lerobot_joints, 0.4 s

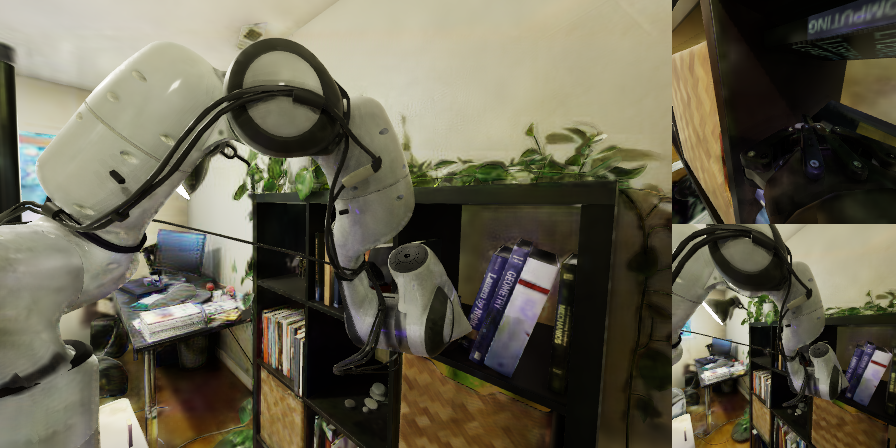R joints -44 39 18 -117 -43 205 102, 701 -203 24, 77 4 -64, 64 0 77, 0. Camera 12 -453 327, 72 69 -7, 69 -72 2
{"j1.pos": -43.9, "j2.pos": 38.6, "j3.pos": 17.6, "j4.pos": -116.9, "j5.pos": -43.3, "j6.pos": 204.6, "j7.pos": 101.9, "grip.pos": 0}

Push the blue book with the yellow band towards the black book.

{"j1.pos": -45.2, "j2.pos": 39.1, "j3.pos": 18.3, "j4.pos": -116.1, "j5.pos": -44.2, "j6.pos": 203.9, "j7.pos": 102.0, "grip.pos": 0}
